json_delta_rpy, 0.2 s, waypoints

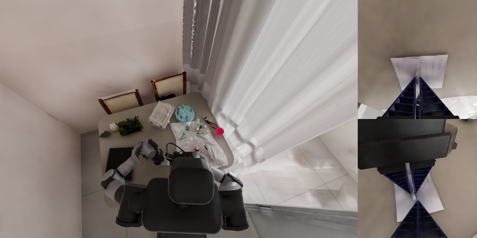R 290 117 29, 16 75 -64, 98 -21 0, 0. L 287 153 15, -2 -25 -97, 100 -6 0, 9. Camera 12 9 1239, 47 2 -88, 3 -100 -1

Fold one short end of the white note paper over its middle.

{"right": {"position": {"x": -11.0, "y": 3.9, "z": -0.3}, "rotation": {"roll": 0.2, "pitch": 0.2, "yaw": 0.2}}, "left": {"position": {"x": -0.2, "y": -0.3, "z": -0.2}, "rotation": {"roll": 0.0, "pitch": 0.1, "yaw": 0.0}, "grip": 0.00}}
